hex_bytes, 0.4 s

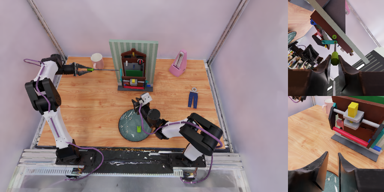R -34 759 418, -55 -1 83, 83 1 55, 19. L -310 717 598, 89 33 32, 0 -69 72, 15. Camera 917, 2 86 50, 100 -2 0

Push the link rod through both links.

800800800800800800C437FF8087F4800800800FFF
